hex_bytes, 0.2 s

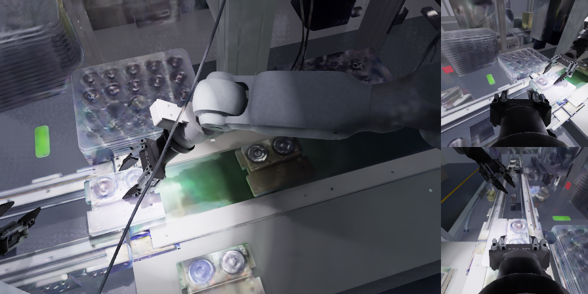R -206 716 345, -70 68 -21, -28 1 96, 63. L -370 657 266, 18 61 77, 97 -1 -23, 55. Camera 778, 0 85 52, 100 0 0

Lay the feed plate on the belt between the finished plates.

7247F96D48008008008738097FA7FE8067FD80772A
